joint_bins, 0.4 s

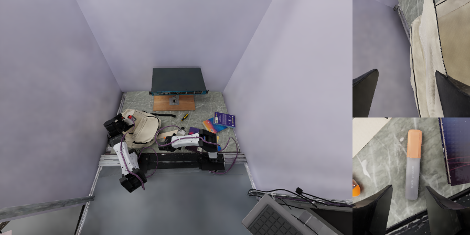R joints 82 109 75 -73 39 116, 118 -29 67, 59 -32 -74, -46 -89 1, 46. L joints 32 37 33 -22 29 67, 256 400 215, 93 0 -38, -31 -58 -75, 80. Camera -180 12 975, 51 -3 -86, -2 -100 3

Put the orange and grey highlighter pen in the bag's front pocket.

129 132 116 145 130 124 131 128 128 128 128 128 128 232
